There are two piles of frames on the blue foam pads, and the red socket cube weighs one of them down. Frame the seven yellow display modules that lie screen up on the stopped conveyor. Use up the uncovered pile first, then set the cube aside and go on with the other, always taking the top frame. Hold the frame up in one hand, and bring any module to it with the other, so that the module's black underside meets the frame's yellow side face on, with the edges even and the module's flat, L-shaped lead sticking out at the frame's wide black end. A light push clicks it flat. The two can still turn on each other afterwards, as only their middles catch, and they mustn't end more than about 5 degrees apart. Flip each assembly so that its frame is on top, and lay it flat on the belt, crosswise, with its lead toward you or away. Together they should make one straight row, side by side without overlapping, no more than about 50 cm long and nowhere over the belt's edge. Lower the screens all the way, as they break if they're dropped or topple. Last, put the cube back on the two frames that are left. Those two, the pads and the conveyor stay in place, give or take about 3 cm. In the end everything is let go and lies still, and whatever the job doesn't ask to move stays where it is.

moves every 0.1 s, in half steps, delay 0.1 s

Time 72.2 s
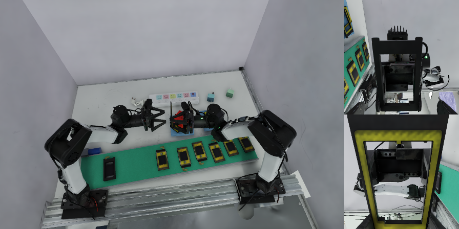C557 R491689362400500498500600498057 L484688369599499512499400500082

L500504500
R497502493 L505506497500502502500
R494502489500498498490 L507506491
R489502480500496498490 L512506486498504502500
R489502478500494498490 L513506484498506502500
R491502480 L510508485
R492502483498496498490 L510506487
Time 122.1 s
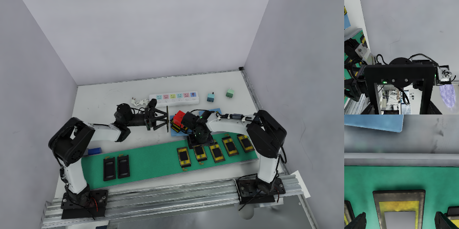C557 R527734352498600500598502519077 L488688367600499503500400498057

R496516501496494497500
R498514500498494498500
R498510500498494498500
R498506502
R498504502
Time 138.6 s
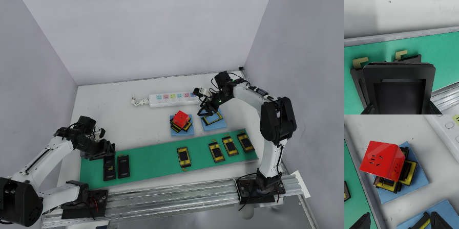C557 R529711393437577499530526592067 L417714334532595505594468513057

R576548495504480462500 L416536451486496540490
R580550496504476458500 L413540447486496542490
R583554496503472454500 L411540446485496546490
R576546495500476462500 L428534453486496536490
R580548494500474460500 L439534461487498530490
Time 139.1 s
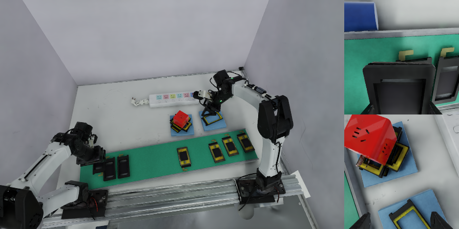C557 R534715396449586500520511597067 L406720329512599504598487516057

R585550488498470457500 L452534467488498525490
R590550493501464454500 L464534470489498519490
R594552496501460450500 L473528480490498513490
R598554492499456449500 L481518489495498509490
R600552493499454449500 L485512492495500505490
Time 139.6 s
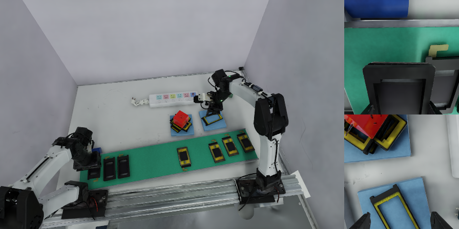C557 R541721399467595502500498600067 L400724325502600501599497517057

R598550490497454451500 L488510488493500505490
R595546490495458455500 L488510486491500505490
R589540487492464460500 L488508484491498505490
R583534484489470464500 L488508484491498505490
R580532482487474468500 L490508484491498505490
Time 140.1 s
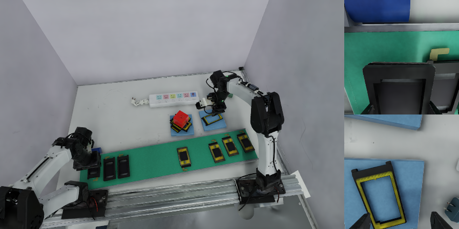C557 R548727403484599504475492597067 L399725325502600501599498517057

R576528481486478470500 L494506487491500505490
R574528479486480472500 L496504489493500503490
R570526476484484473500 L497502493
R570526476484486473500 L499500494
R570528476481486475500 L501500496
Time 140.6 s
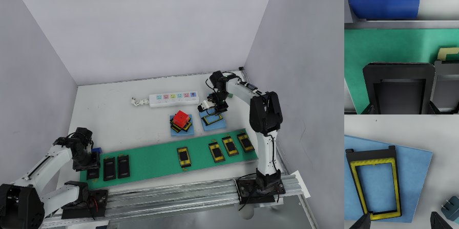C557 R551728404491599506464491593067 L399726324500600499599500517057

R566526476481490477500
R563520473481494479500
R559516470482498483500
R557514468482500483500
R555514468480500485500
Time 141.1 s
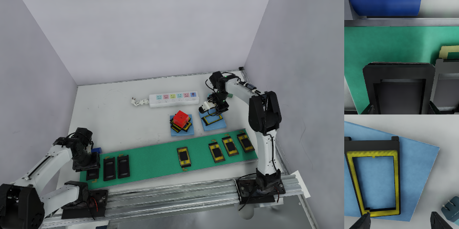C557 R552730405494600506459492591067 L398726324500600498599501517057

R555514468480500485500
R549514469482500485500
R537512471484500487500
R518510474487500492500
R505508479490500497500
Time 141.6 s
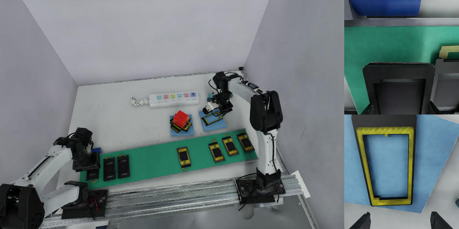C557 R559731403500600500459500591067 L398726324500600498599501517057

R500504486
R497502493
R497500495
R498500498
hold
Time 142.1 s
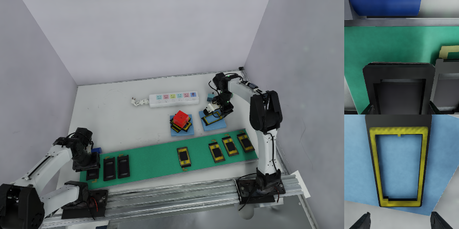C557 R560731401501600498459502591067 L398726324500600498599501517057

R498506498 L500504502
R496512497 L499512504502500498490
R496524497 L499522506
R493528503502500500500 L499530510506500499490
R493526505 L498526514506500499490
R491526509 L500522516508500499490
R491526509 L500518516506500499490
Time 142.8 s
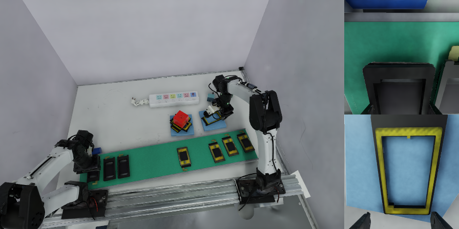C557 R560734400502600496459505591067 L398730323500600497598501517057

R491524509 L500516514
R493522507 L500518512
R491520507 L500520512
R493516507 L501516510
R493512507 L501512510
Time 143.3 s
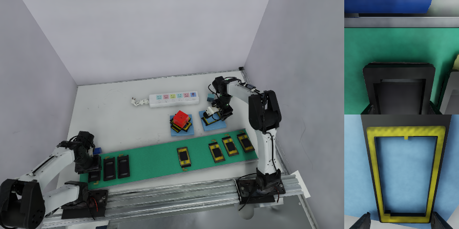C557 R560737400502600496459504591067 L398733323500600498598501517057

R493510507 L501514510
R493508505 L501514510
R493508505 L501512510
R493508503 L500512512
R493506503 L500512512
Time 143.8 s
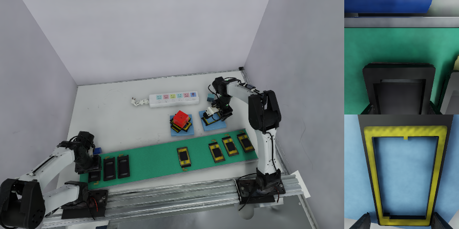C557 R560738400502600497459504591067 L398733323500600498598501517057

R493504503 L500512512
R496504501 L500512512
R496504499 L500512512
R496504499 L500512512
R496504499 L500512512
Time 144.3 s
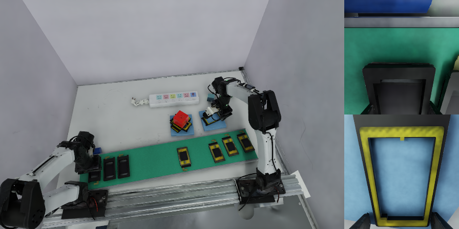C557 R560738401502600498459503591067 L398733323500600498598501517057

R498504498 L500512512
R498504498 L500512512
R498504498 L500510512
R498504498 L500510512
R501504496 L500510512
R501504496 L500512512
R501504496 L500512512
R501504496 L500510512
R501504496498498502474 L499506508504500499490
R501504496498498502474 L500502502502500500490
R501502496498500500482 L500500500500500500490
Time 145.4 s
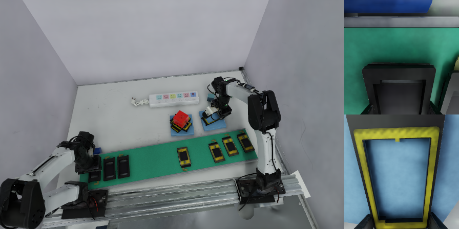C557 R559738401501600499459501591058 L398733323500600498598500517057

R501502494496500499486
R503502494496500499486
R503502494496498499486
R501502496
R501502496
R501502496
R501502496
R501502496
R501502496
R501502496
R501502496
R501502496
R501502496
R501502496 L500500500500500500514
R501502496 L500500500500500500507
R501502496 L500500500500500500505
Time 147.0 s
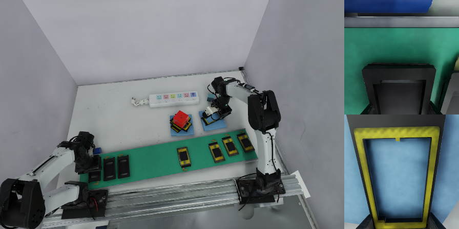C557 R559738401501600499459501591057 L398733323500600498598501517062

R501502496
R501502496
R501502496
R501502496
R501498496498500502490 L500492500
R501492496 L500488500
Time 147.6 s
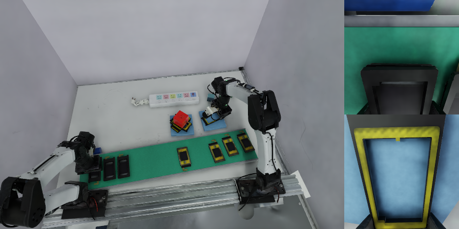C557 R559738401501600499459501591057 L398733323500600498598501517063

R501480496502500502490 L500476500
R501466496 L500464500
R501452496 L500450502
R501438496504500503490 L499442506
R497426493503502505490 L504442503
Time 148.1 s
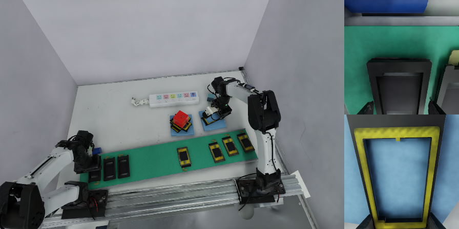C557 R559738401501600499459501591057 L398729324500600499598500517063

R493414491503506507490 L506444499496500497500
R482406487502518514490 L527446508498500486520
R470398487505530523490 L546448519500500476520
R459394492508538529490 L568452530504502462514
R453392493507542531490 L584456537503502454500
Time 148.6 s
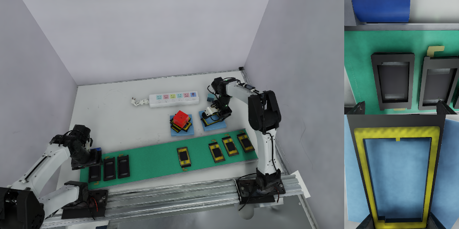C557 R558736397499600494466505594057 L400720326504600501598495517082

R459406492506536527490 L580466532500502458500
R460418484502538529490 L585464537503502454500
R461424480500538530490 L593460542505500450500
R464426481500534528490 L584460545507500455500
R459420488502536531490 L592456550509500453500
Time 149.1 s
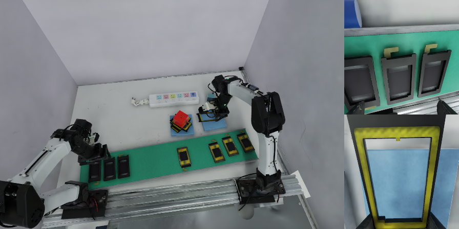C557 R551730394485599493486505599057 L412716331526596501595474516082

R457416492501536533490 L595454555510500449500
R461422492502532531490 L588458549509500453500
R459420492501534533490 L591454554510500449500
R455420493501536536490 L595450557510500447500
R456422495503532535490 L589450554511502451500
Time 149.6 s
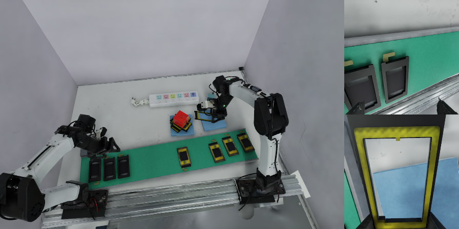C557 R546726390473596490505512599057 L424712337547588504587453516082

R454418495501532536490 L593446556512502449500
R452416497500532538490 L596442559512502447500
R456420499501528535490 L589444554511502451500
R454418497501530536490 L595440557512502447500
R450416497498530538490 L596436559514502444500
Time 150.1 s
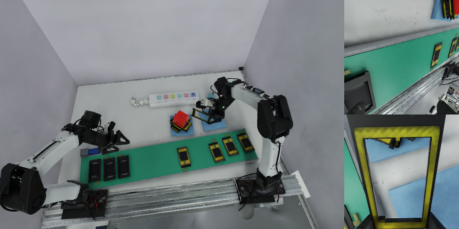C557 R540723386458590489522522595057 L438708345567574508572432514082

R456418497499528536490 L589442554512504449500
R454414499498528538490 L592444550512504447500
R452414499496528540490 L592446548510506445500
R456418497498526538490 L585450541509506451500
R452414497496526540490 L587446541510508449500
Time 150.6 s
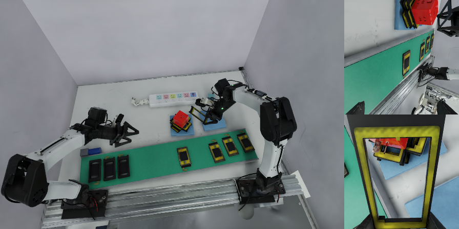C557 R535720383446583489533534588057 L450703353582556512555417511082

R450412499496526542490 L591440544512508445500
R453412501498522540490 L582444536512508449500
R453410501496522542490 L583440539512508447500
R452408499494524544490 L585432539514508445500
R455410501496522540490 L578432534516508450500
